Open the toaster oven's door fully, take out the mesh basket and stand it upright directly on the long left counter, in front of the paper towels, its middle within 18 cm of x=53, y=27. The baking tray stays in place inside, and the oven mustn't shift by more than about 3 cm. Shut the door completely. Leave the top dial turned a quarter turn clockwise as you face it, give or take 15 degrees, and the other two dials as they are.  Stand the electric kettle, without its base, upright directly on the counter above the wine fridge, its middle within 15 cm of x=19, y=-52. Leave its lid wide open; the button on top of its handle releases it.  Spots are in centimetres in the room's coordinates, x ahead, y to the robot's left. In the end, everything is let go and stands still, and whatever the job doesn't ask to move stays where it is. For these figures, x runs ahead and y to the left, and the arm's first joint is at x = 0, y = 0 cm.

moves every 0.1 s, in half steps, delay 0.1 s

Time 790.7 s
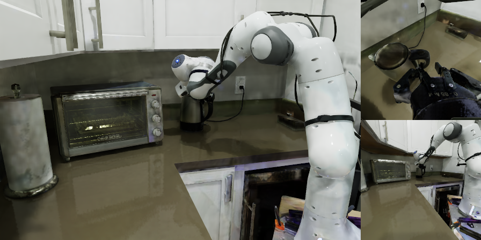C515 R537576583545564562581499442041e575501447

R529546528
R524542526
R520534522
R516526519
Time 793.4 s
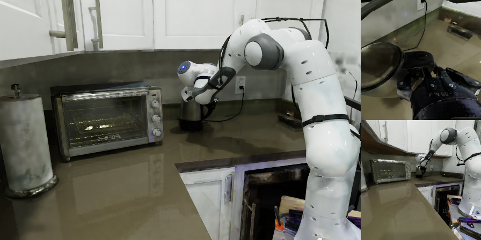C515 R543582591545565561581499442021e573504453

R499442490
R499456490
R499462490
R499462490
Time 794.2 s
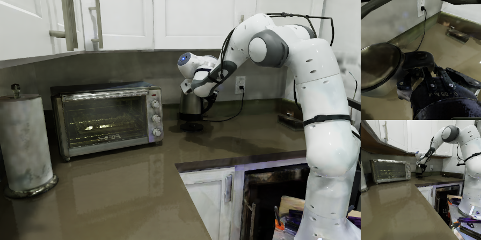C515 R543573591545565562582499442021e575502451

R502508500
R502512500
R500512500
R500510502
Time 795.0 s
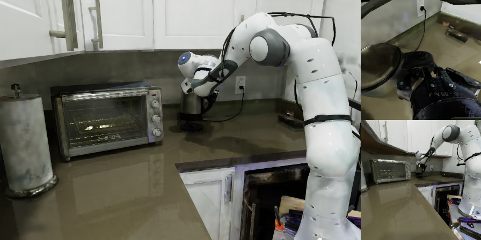C515 R543573590545565561581499442021e576501450

R498500504
R498500504
R526500494
R553500481
R580500471
R572496471
R579492461502500502490
R580490453
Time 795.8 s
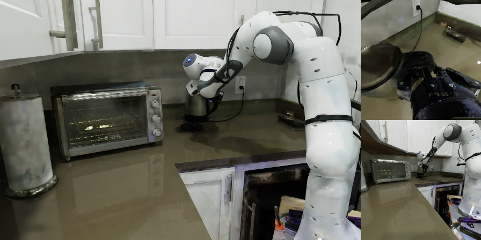C515 R551575588546565561581497441021e579499448

R590492448
R568492456
R574492453502500504490
R576492451
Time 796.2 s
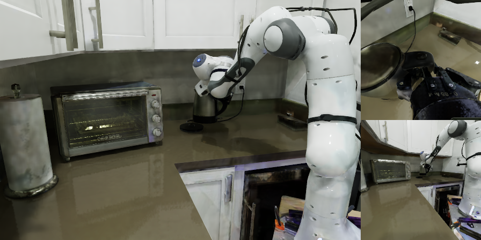C515 R562575584547565560580497440021e586496444

R586492448
R568494458
R572492455
R574492453502500504490
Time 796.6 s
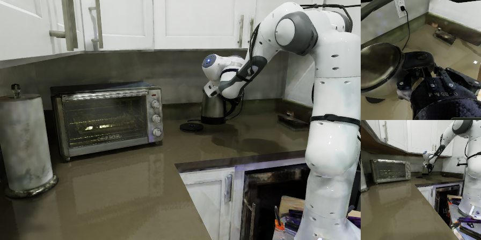C515 R573575579548564560580497440021e592493440

R584492450
R565492460
R568492458505498506490
R572490455505498506490
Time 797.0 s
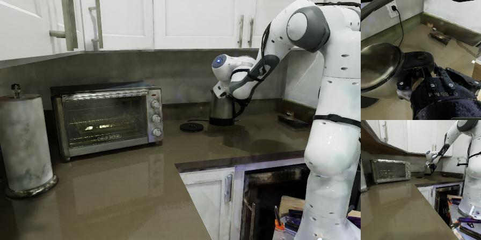C515 R584575575549565559579496438021e599491435

R582490450504498504490
R564490458
R566490456505498506490
R568490456505498506490
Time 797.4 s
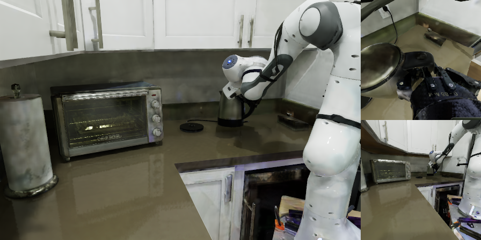C515 R594576570549565558578496438021e606489430

R580490453504498504490
R563490460504498504490
R564490458504498504490
R566490456505498506490
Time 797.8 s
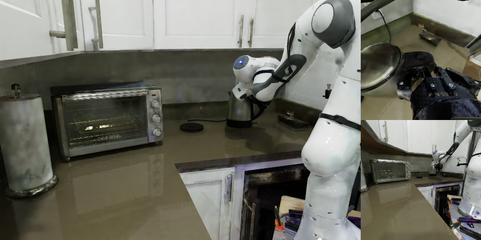C515 R605576566550564558577496437021e612489425

R578490453504498504490
R559490463504496504490
R563492460504496504490
R564492458502496504490
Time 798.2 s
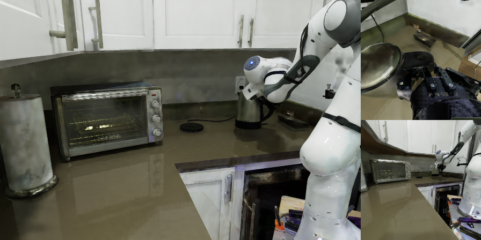C515 R616576561551564557576497436021e617489420

R568494458502496504490
R576504455502496504490
R578512455502494504490
R557510463502494502490
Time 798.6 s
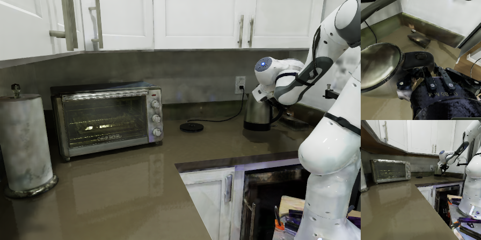C515 R627578556551565557575498434021e621490414

R551522463502494502490
R547530468502492502490
R530536477504492502490
R518538482504496504490
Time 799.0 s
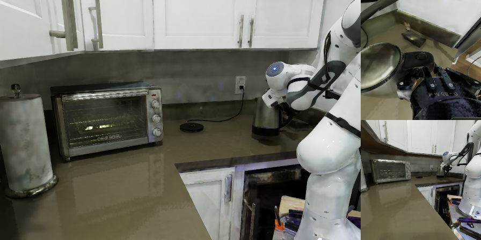C515 R636583552551565557576497435021e624490411

R503532490504496504490
R494528499504496504490
R494520505504498504490
R497516506
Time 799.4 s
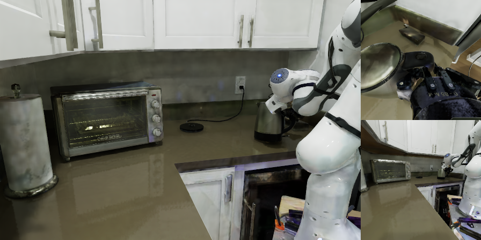C515 R637589550550565557577497436021e624490412

R499512506
R500512504
R500508504502498500521
R500506504502498500521
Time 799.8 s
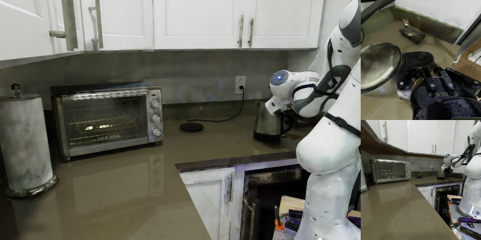C515 R637590550550565558577499436020e624490413

R493494493502498500521
R490484481500498500514
R474468460498498500506
R461450441
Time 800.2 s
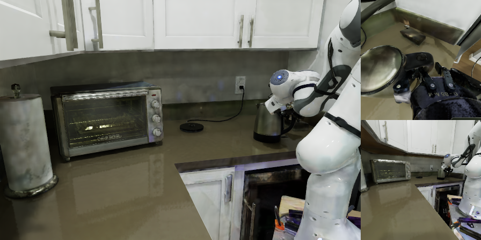C515 R636588551549564559577500436041e624491411

R462430431
R467418425494498499500
R487408441494494499500
R502402458492490499500
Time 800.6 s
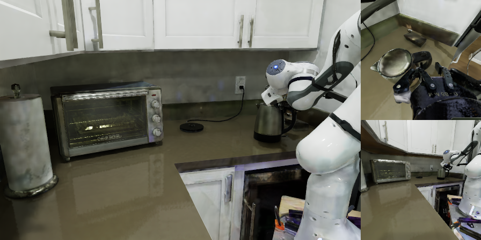C515 R630576547549563560577502436041e629493402

R520432482488482501500
R532462503486476501500
R533490513484476501500
R526512520484476501500
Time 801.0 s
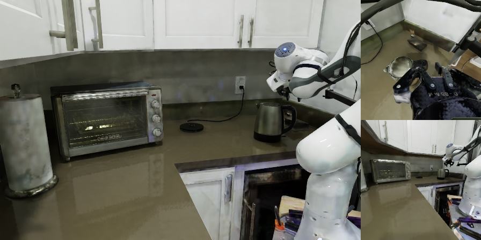C515 R633562546544564563581502441041e634497393

R514520521486476501500
R504524522486478501500
R500524520488480501500
R500524518488484501500
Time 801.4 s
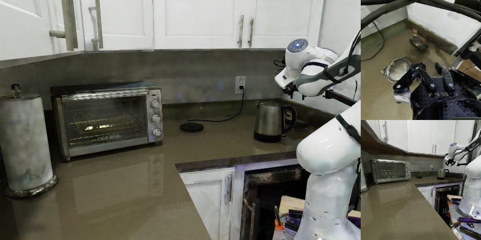C515 R638561549537567565586501449041e637498393

R500524518488484501500
R500526518488484501500
R500526520488484501500
R497526514490488501500
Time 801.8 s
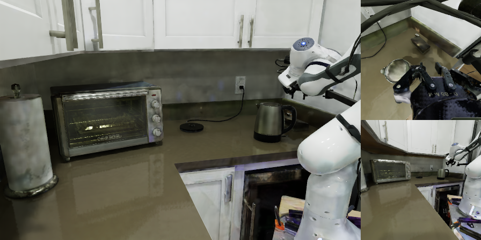C515 R639562551533568565589501454041e639499394

R493524511490492499500
R489524507492494499500
R488524505492494499500
R488524503492494499500
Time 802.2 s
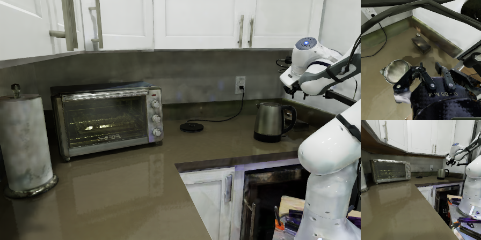C515 R640562552531569566590501456041e640499396

R490524503492494499500
R490520503494496499500
R494514501
R496506500
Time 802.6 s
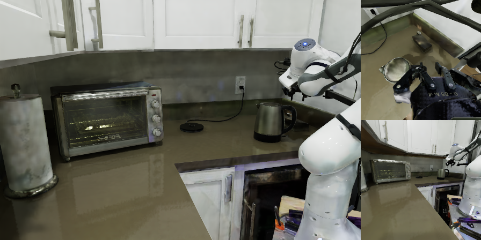C515 R639564552531570564591499458041e640498397

hold
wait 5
R499510506
R497522512
R497528512
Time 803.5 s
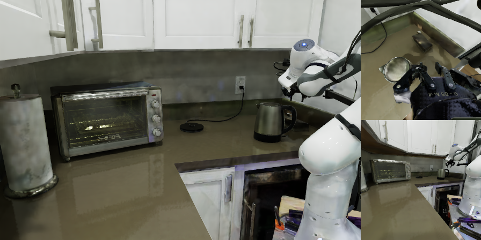C515 R639565553530571564591499458041e639498398

R499532510
R499528506
R500526504
R498524502
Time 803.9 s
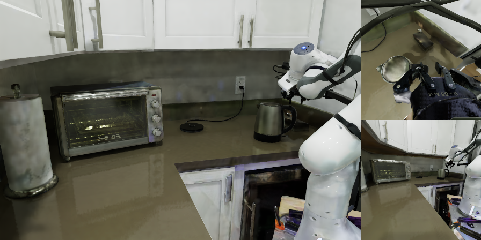C515 R638569554529571564591499459041e638497400

R498524500
R498522500
R498520498
R498506496
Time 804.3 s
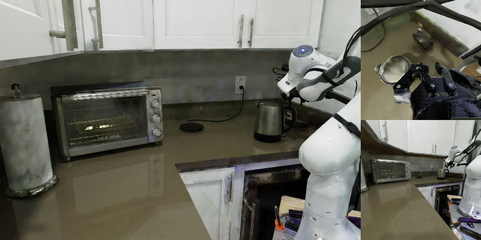C515 R639571555530571564591499459041e637496402

R498494496
R498470496
R498446496
R498422476
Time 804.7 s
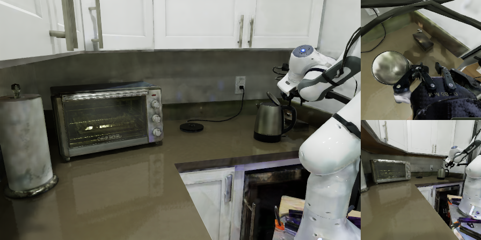C515 R639569555530571564591499459041e637496401

R502404454
R488418429
R478438408
R468458394
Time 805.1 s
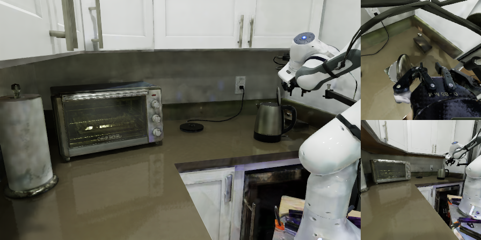C515 R637557552530570564591499458041e640499395

R471480406
R460490411498500504505
R448494416497502508505
R438492417497502508500
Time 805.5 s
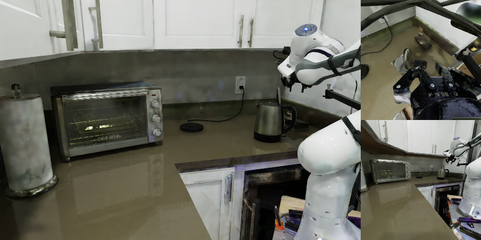C515 R632552542528571565591501459044e644505385

R427492424499504510500
R420496433499504514500
R416500441500506518500
R438504453499508514500
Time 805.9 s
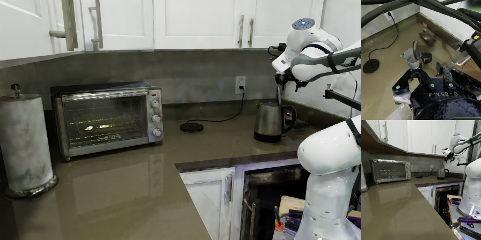C515 R620550535522573565591507460047e645509380

R434504458499508514500
R428504460497508516500
R416504457498508520500
R432504464497508516500
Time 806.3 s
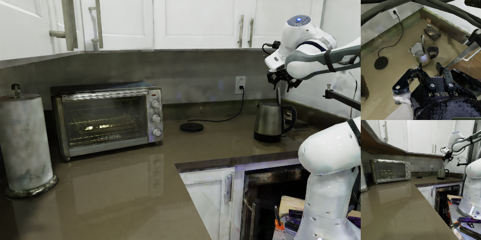C515 R608549531516575564590515460047e646510379

R432504462499508516500
R428504462499508516500
R418502459498510518500
R434504464499508514500
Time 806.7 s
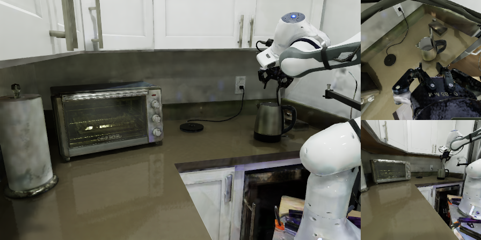C515 R596548528510576564588523459047e647510381

R432504464497508514500
R430506464497510516500
R418504461498510518500
R435506468499510514500
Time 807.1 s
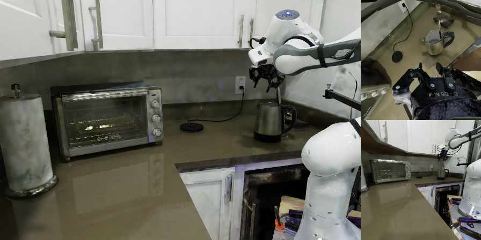C515 R584547524503577564585531458047e648509382

R433506470499508514500
R427508470497508516500
R415508470498508518500
R430508476499508514500
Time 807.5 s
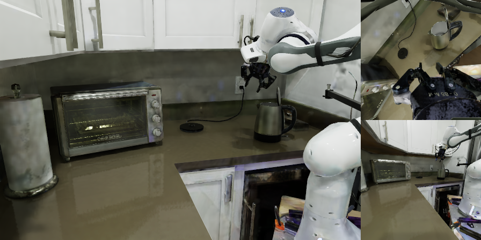C515 R573546520497577563582538457047e649509384

R428508478499508514500
R422506479499508516500
R411504476500508520500
R430504480499508514500
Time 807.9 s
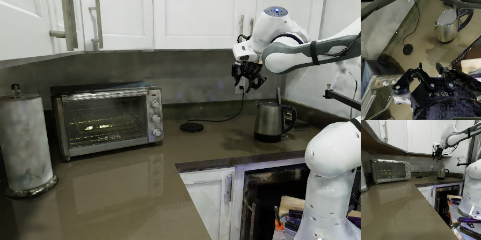C515 R561546517490577563578545457047e648507386

R428504480499508514500
R422504481497510516500
R412500480498510518500
R428502484499508514500
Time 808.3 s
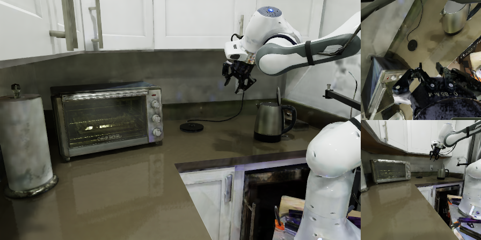C515 R550545513484576563573552456047e647505389

R424502485499508514500
R420502483499508516500
R410500480498508518500
R426502485497508514500
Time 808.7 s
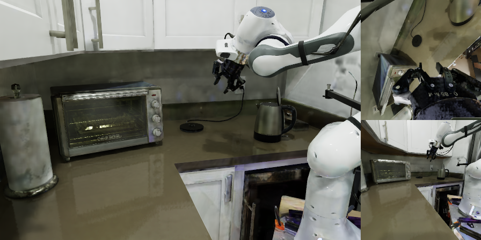C515 R538544510477574563567559455047e644502391

R424504485497508514500
R418504485497508516500
R408502480498508518500
R424506485499508514500
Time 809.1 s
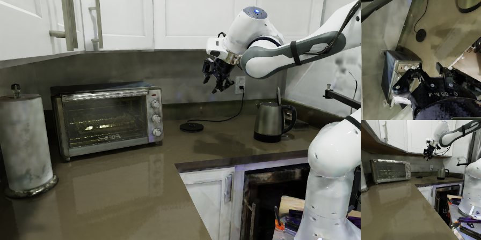C515 R527543507471572563561565454047e640499394

R422506485497508514500
R418506483497508516500
R408504482498508518500
R424506485497508514500
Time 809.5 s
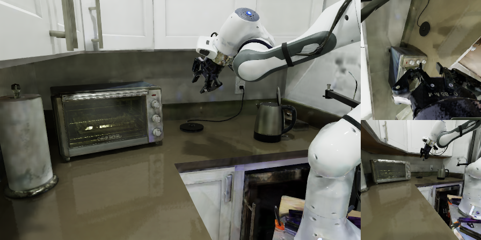C515 R515542504465569563555570454047e635497396

R423508487497508514500
R419506487499508514500
R410504486499508516500
R427506493499508512500
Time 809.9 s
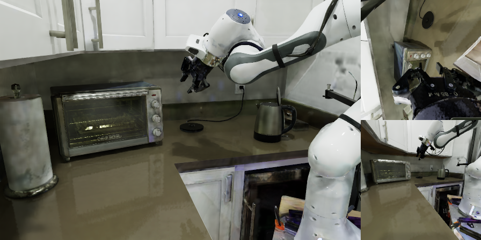C515 R503541500459566563548574453047e629494398

R425508497501508514500
R422506499501508514500
R413506496501508516500
R430510500501508512500
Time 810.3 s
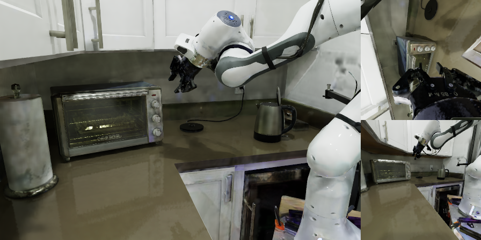C515 R491540497454563562541578452047e623492400

R424510505501508512500
R419510509501508514500
R408510508501508516500
R401516521501508514500
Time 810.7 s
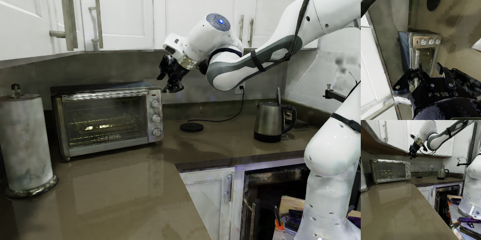C515 R480539495450559563534581451047e614490402

R399520533499506512500
R401522541499506510500
R427520537499504506500
R440522542
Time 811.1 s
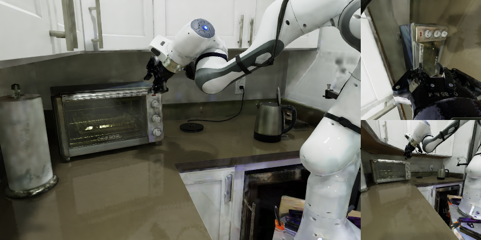C515 R467540497447556564528583451047e604489407

R451520541
R457518540
R461518538
R467518533
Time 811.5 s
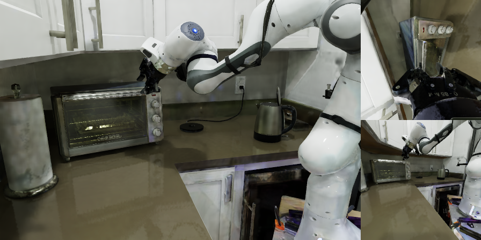C515 R460541502447555564527583451047e598489413

R470518529
R476518526
R480516524
R482516522
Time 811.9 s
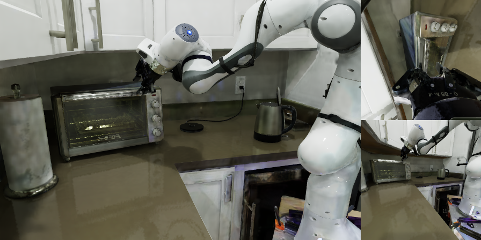C515 R456542505446555564527583451047e594489418

R484516522
R488516519
R493516517
R497514514500506498500
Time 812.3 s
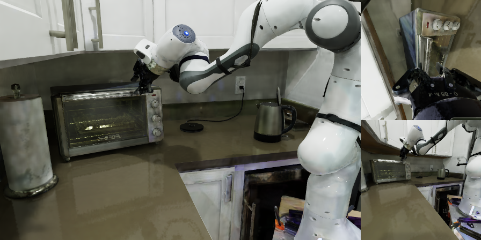C515 R454542506445555563527583451047e593489420

R501514510500506498500
R503514510500506498500
R503512508
R501508506
